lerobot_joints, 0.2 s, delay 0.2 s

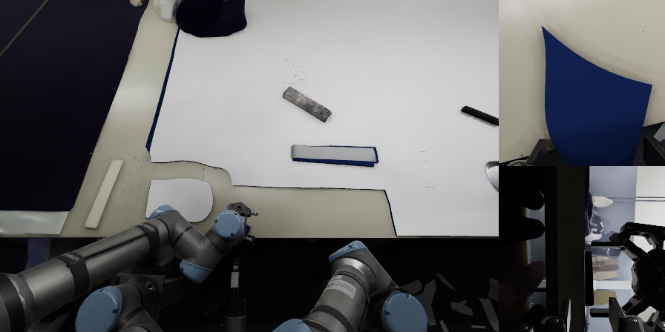R joints 33 -135 -112 -113 33 89, 132 54 3, 100 0 0, 0 0 100, 39. L joints -128 -95 -137 -39 90 -25, 212 60 7, -1 1 -100, -24 -97 0, 88. Camera 121 1 875, 42 1 -91, 1 -100 -1
{"right_j1.pos": 33.0, "right_j2.pos": -134.8, "right_j3.pos": -112.0, "right_j4.pos": -113.0, "right_j5.pos": 33.2, "right_j6.pos": 89.3, "right_grip.pos": 44, "left_j1.pos": -128.4, "left_j2.pos": -95.1, "left_j3.pos": -136.8, "left_j4.pos": -38.6, "left_j5.pos": 90.0, "left_j6.pos": -24.8, "left_grip.pos": 100}

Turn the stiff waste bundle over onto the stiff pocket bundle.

{"right_j1.pos": 31.6, "right_j2.pos": -134.6, "right_j3.pos": -112.6, "right_j4.pos": -112.6, "right_j5.pos": 31.8, "right_j6.pos": 89.4, "right_grip.pos": 44, "left_j1.pos": -125.6, "left_j2.pos": -85.8, "left_j3.pos": -131.7, "left_j4.pos": -52.8, "left_j5.pos": 89.7, "left_j6.pos": -21.7, "left_grip.pos": 100}
